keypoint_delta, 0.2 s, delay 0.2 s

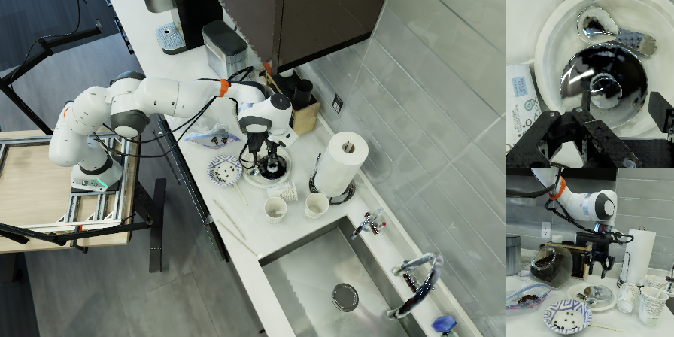R 67 1197 676, -6 100 -2, -7 2 100, 61. Camera 1307, 0 89 46, 100 0 0

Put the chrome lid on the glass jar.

R517506492490501508488498499
